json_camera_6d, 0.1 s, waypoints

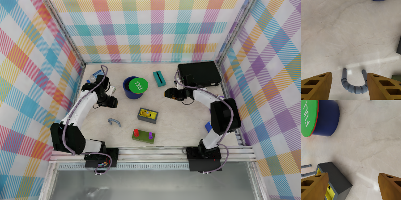R 124 -26 1004, -66 11 75, 75 19 63, 63. L -245 28 923, 9 32 95, 98 13 -13, 45. Camera 967, -1 -50 -87
{"right": {"position": [0.124, -0.026, 1.004], "rotation": [0.066, -0.976, 0.208, 0.752, 0.185, 0.633], "gripper": 0.063}, "left": {"position": [-0.245, 0.028, 0.923], "rotation": [0.160, -0.941, 0.299, 0.983, 0.125, -0.133], "gripper": 0.045}}

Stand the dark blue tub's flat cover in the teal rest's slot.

{"right": {"position": [0.087, -0.029, 1.012], "rotation": [0.076, -0.952, 0.295, 0.582, 0.283, 0.763], "gripper": 0.063}, "left": {"position": [-0.265, 0.023, 0.914], "rotation": [0.099, -0.986, 0.137, 0.993, 0.090, -0.073], "gripper": 0.045}}
